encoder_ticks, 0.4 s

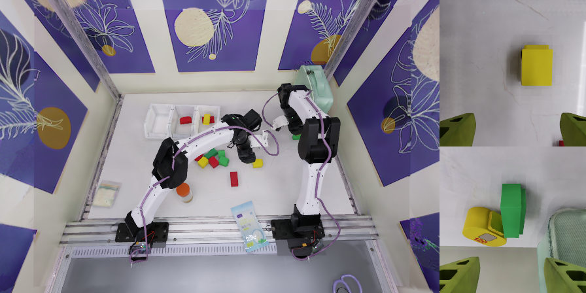R joints 2 127 109 -73 30 -88, 430 -378 90, -1 -50 -87, 100 1 -1, 45. L joints -52 134 121 -58 12 34, 303 -138 86, 3 -38 -93, -100 -5 -1, 59. Camera -112 -8 853, 51 0 -86, -2 -100 -1
2074,3491,3291,1214,2390,1045,45,1457,3570,3430,1387,2187,2435,59

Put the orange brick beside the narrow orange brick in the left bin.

2074,3491,3291,1214,2390,1045,44,1429,3585,3458,1387,2193,2405,60
